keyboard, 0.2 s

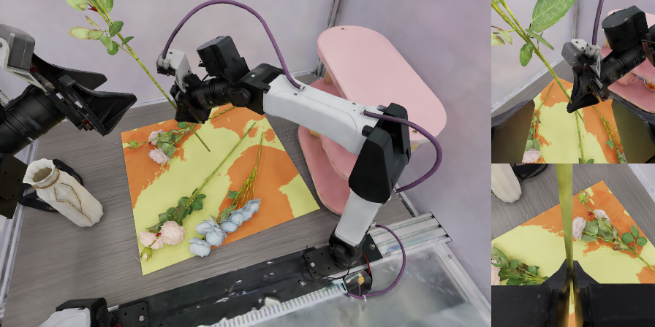R -164 462 463, -87 45 20, 20 -5 98, 2. L -236 303 374, 62 -9 78, 78 -4 -63, 85. Camera 736, 0 82 57, 100 0 0

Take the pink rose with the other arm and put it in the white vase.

R> a1 r12 s15 e1 j4 x2 L> d6 r2 w4 e2
